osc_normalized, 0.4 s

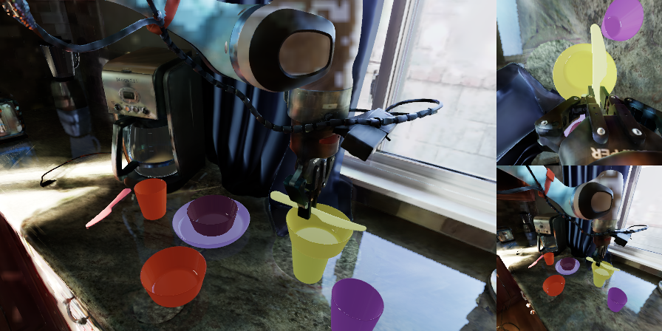R 596 -207 166, 1 -1 -100, -100 -5 -1, 17. Camera 193 -407 481, 68 57 -47, 64 -76 1

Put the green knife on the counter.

[-0.010, 0.002, 0.014, 0.000, 0.000, 0.000, 1.00]
